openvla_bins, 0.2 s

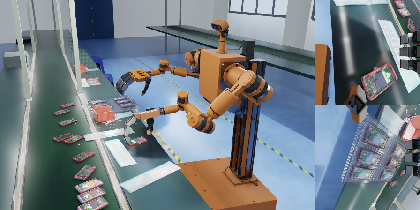R -175 -103 2444, -6 85 53, 97 18 -18, 114, tips -129 -30 147, -227 -163 111, -205 -196 107, -177 -221 95. L -82 187 1873, 26 94 22, -46 32 -83, 115, tips -129 41 142, -208 171 112, -183 201 110, -152 224 100. Base. Camera 872, 0 -94 -34

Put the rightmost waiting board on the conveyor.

128 128 128 128 128 128 255 128 128 128 128 128 128 128 128 128 128 128 128 128 131 129 128 128 129 241 128 128 128 128 128 128 128 128 128 128 128 128 128 128 128
